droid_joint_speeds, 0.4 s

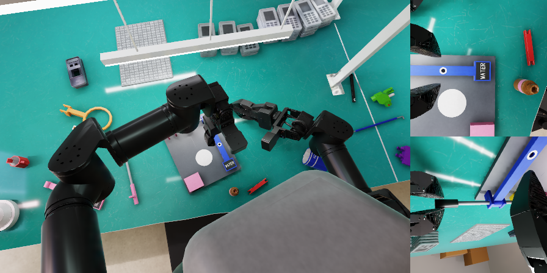R joints -5 -23 5 -78 58 -43 22, 488 -131 39, 60 67 -43, 49 12 86, 15. L joints -66 17 -88 -82 -17 -8 -82, 360 -44 70, -20 -5 -98, -24 97 0, 43. Camera 168 51 861, 27 -6 -96, -21 -98 0

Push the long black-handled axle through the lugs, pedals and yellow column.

[0.02, 0.03, 0.01, -0.04, 0.02, 0.03, 0.01, 1.00, 0.00, 0.00, 0.00, 0.00, 0.00, 0.00, 0.00, 0.52]
